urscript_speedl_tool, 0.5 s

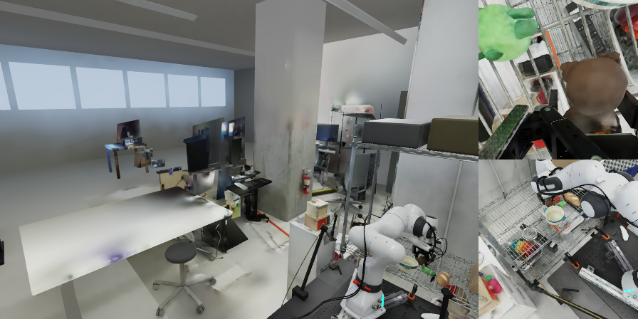R 1287 1105 1486, -4 100 -3, -38 1 93, 60. Camera 1085, 0 24 97, 100 0 0

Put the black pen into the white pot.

speedl(in_tool([0.001, 0.000, -0.029, 0.00, 0.00, 0.00]), a=5)
rq_move(75)
